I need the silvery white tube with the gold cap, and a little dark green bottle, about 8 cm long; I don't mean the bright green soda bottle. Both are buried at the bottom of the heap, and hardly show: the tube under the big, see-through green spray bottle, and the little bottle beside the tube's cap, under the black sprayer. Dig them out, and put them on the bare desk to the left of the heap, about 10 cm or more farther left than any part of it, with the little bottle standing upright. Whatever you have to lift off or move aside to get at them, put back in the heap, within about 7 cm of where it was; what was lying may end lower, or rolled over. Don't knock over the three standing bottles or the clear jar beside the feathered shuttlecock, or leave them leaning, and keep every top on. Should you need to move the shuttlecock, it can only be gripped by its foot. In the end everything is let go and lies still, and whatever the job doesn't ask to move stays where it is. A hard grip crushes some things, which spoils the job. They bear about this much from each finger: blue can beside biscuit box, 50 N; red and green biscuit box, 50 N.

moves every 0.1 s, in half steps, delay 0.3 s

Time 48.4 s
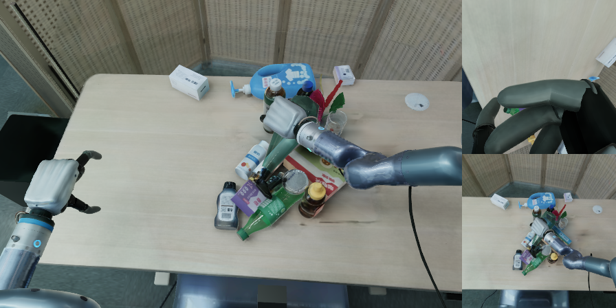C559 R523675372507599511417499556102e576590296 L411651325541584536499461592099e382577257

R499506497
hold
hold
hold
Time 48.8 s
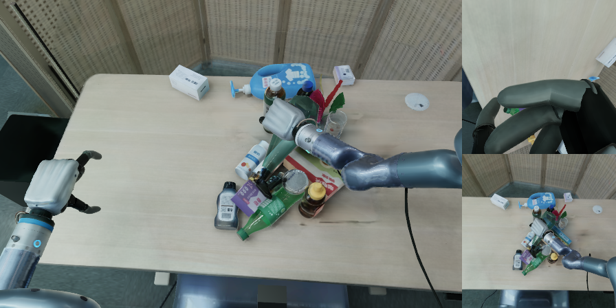C559 R522676372507599511417499556102e575591296 L411651325541584536499461592099e382577257

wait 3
R500508500
R500514500
R501528498
R501538498
R499542497
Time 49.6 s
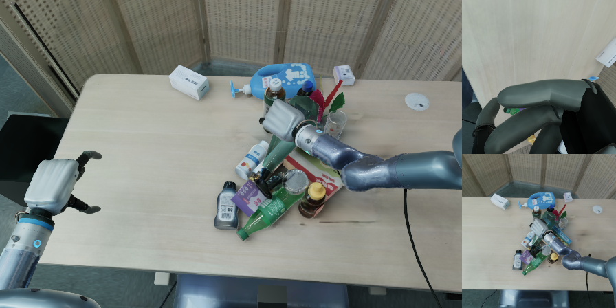C559 R522678372507599511417500556102e575593296 L411651325541584536499461592099e382577257

R498536499
R500526500
R501518498
R500508500498500499460
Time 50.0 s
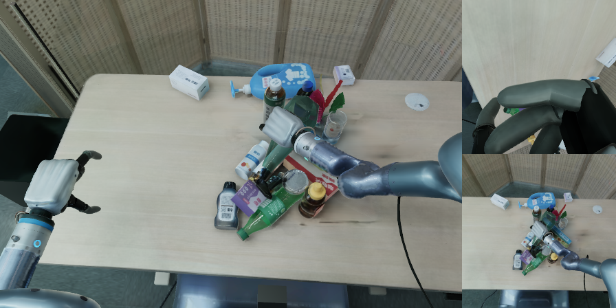C559 R523686372507599510417500556102e573599295 L411651325541584536499461592099e382577257

R500502500498500499460
R500500500498500499477
R498500499500500500483
R500500500500500500483
